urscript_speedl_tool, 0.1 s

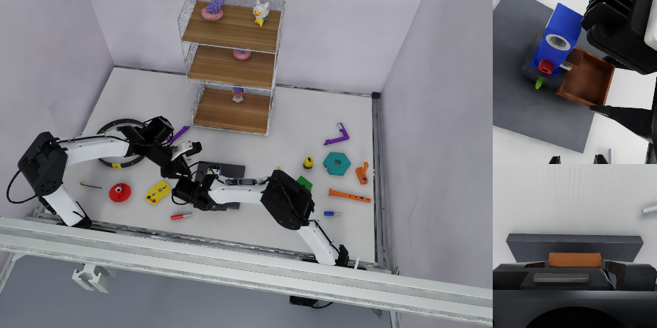R -100 1154 602, 6 86 51, -99 0 11, 60. L -182 1083 649, 64 76 -12, 20 -32 -93, 21. Camera 1202, 1 84 54, 100 -1 0

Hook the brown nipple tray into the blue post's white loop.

speedl(in_tool([0.000, 0.000, 0.000, 0.00, 0.00, 0.00]), a=5) # right
rq_move(208) # right
speedl(in_tool([0.000, 0.000, 0.000, 0.00, 0.00, 0.00]), a=5) # left
rq_move(199) # left
